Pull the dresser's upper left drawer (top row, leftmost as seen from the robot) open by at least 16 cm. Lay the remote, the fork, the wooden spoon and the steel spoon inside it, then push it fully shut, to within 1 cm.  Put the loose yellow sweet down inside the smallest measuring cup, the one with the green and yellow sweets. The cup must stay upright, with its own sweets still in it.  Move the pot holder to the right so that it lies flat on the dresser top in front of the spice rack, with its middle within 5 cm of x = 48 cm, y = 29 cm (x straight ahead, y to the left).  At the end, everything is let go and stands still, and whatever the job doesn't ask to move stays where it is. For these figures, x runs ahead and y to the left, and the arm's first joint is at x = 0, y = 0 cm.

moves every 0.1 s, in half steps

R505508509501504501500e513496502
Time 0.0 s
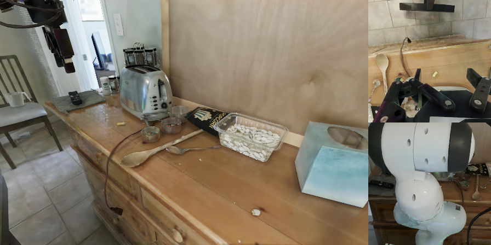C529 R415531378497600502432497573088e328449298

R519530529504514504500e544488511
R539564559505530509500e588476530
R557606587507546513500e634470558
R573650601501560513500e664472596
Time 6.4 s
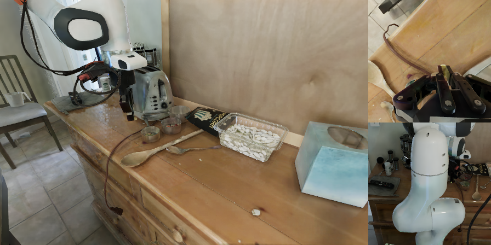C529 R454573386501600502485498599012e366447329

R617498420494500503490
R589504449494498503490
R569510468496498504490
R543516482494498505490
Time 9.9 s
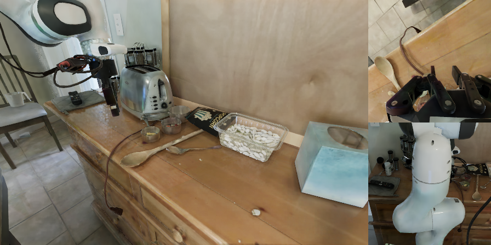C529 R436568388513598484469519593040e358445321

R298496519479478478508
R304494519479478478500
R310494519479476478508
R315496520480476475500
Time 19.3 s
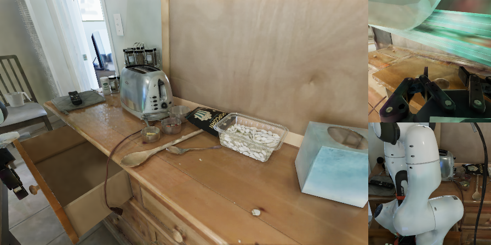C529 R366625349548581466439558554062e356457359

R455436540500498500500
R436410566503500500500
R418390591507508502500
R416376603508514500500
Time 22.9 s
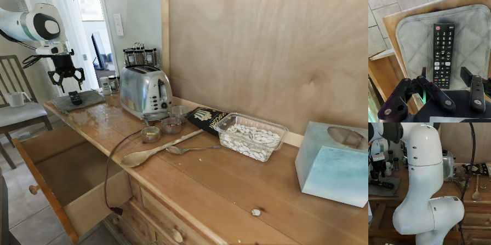C529 R362573460500600500582501557068e356454354

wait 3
R500512500
R500524500
R500544503
R501560504
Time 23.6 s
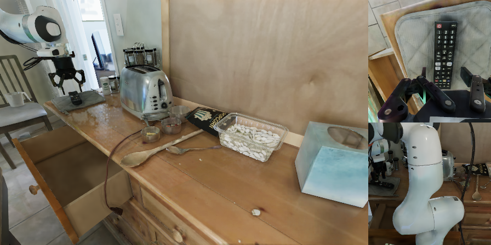C529 R362576460500600498582502558068e357455355

R500560508
R501556510
R500542508506500500500
R500530508507500499500
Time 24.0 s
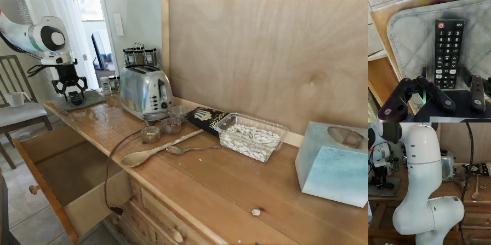C529 R362584460499600497581503558068e358457359

R500520508507500499500
R498516507507500499500
R500518506508500500500
R498522504507500502500
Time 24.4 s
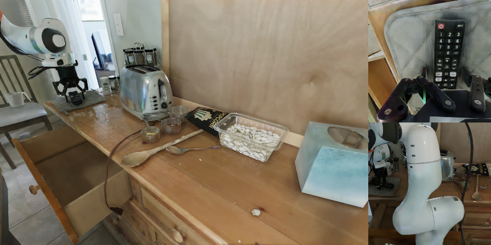C529 R362585460500600497581502558068e359458360

R510520493506500500500
R520518484506500500500
R539518466
R557518447
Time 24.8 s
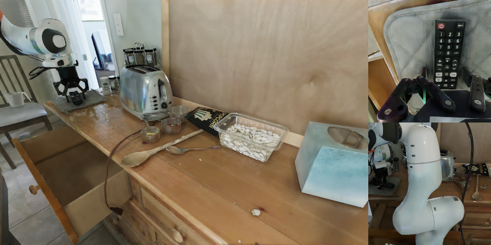C529 R364585460500600498582501558068e359458359

R570518429
R578518416
R575518410
R569518407
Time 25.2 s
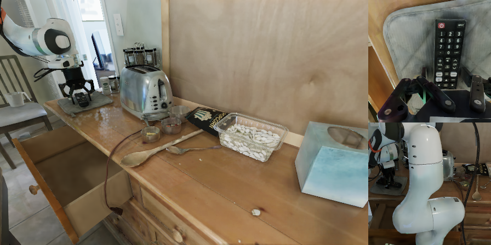C529 R375585453501600499582500558069e360455355

R562518409
R558518410
R545518422
R533518433
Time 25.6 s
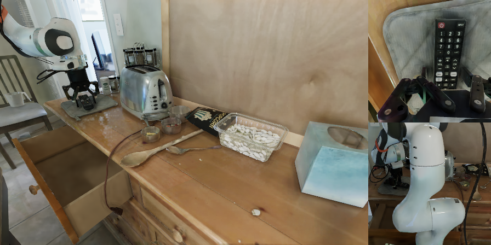C529 R383585445501600499582500558069e361453350

R519518450
R507518461
R501518469
R500518470
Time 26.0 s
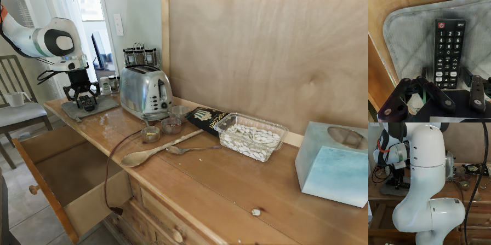C529 R385585443501600499582500558069e361452349

R500516470
R500516470
R500516470
R500516470
R498498489
R496478507503502503500
R496478507
R496478507
R493484501
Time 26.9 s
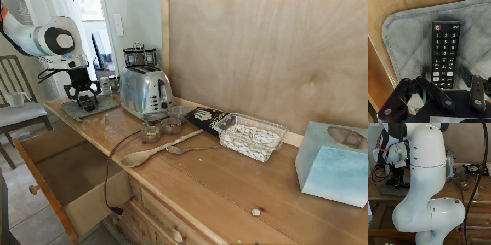C529 R385584444501600499582499558069e361452349

R492488497
R492490494501502504460
R492492494501502504460
R492490494501500504460
